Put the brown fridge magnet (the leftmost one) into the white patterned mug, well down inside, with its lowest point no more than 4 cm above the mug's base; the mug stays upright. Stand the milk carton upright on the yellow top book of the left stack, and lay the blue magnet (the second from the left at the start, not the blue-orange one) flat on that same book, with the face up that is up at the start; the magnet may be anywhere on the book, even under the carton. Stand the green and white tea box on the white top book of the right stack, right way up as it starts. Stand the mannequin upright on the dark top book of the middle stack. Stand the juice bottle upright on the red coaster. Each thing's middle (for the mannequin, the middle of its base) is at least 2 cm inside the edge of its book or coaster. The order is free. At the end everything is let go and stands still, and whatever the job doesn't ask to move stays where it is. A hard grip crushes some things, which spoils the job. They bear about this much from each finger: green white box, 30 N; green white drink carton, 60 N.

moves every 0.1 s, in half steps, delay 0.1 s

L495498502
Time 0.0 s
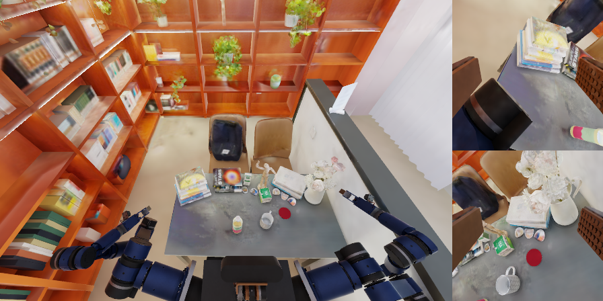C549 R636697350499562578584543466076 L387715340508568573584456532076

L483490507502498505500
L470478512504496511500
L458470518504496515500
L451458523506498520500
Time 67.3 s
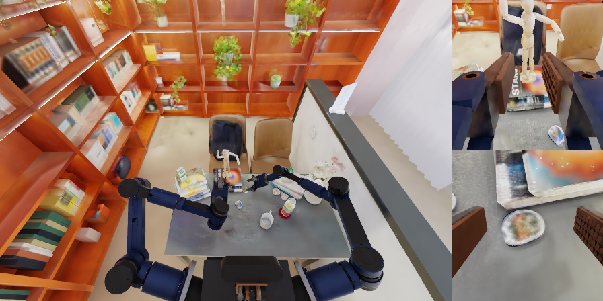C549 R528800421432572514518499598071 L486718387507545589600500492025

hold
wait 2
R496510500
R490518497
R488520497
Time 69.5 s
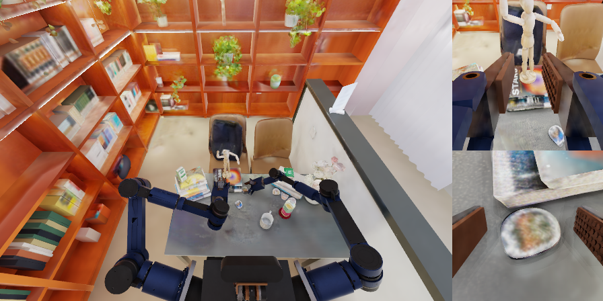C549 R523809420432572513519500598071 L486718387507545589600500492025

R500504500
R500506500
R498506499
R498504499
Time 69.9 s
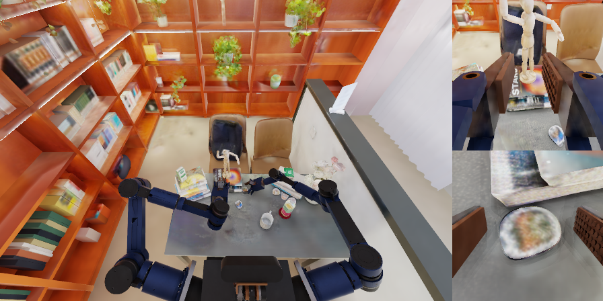C549 R523810420432572514519500598071 L486718387507545589600500492025

R500504500
R499504502
R500506500
R500506500
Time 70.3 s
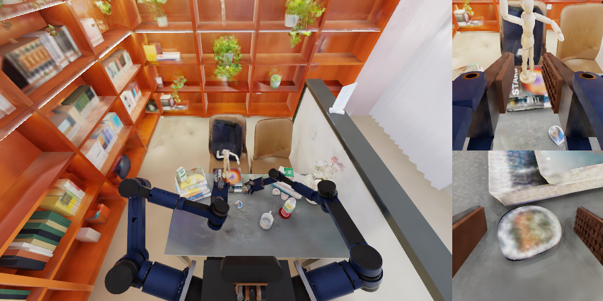C549 R523811420432572514519500598071 L486718387507545589600500492025

hold
R500502500501500498495
R500500500501500498495
R500500500500500500495
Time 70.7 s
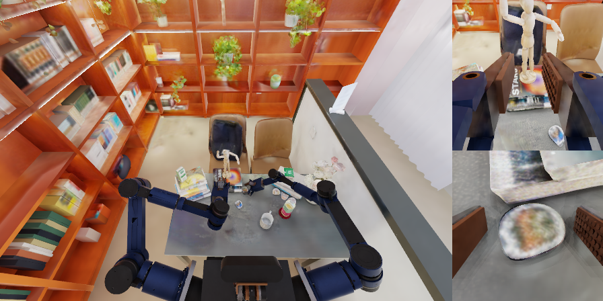C549 R523812419432572513519500598069 L486718387507545589600500492025

R500500500500500500491
R500500500500500500491
R500500500500500500491
R500500500500500500491
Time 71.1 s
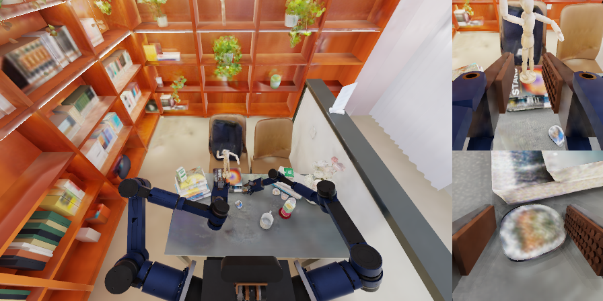C549 R523812419432572513519500598057 L486718387507545589600500492025

R500500500500500500491
R500500500500500500491
R500500500500500500491
R500500500500500500495
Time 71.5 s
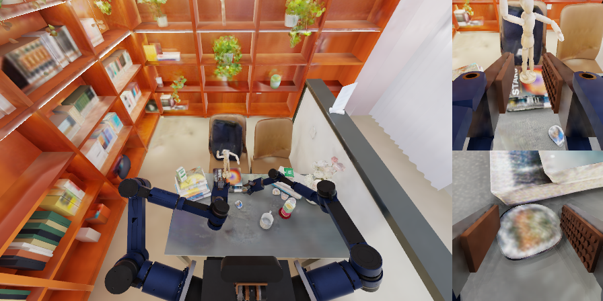C549 R523811420432572513519500598052 L486718387507545589600500492025

R500500500500500500495
R500500500500498500495
R500500500500498500506
hold
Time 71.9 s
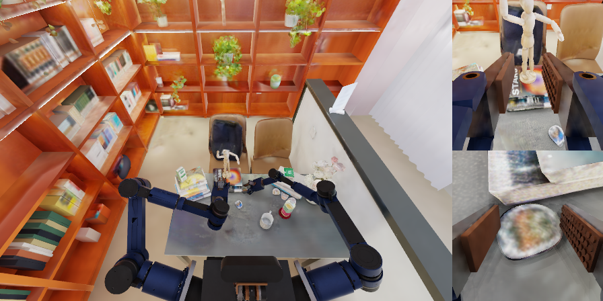C549 R523811420432572513519500598052 L486718387507545589600500492025

hold
hold
R502488501500500500508
R501476498
R523464498
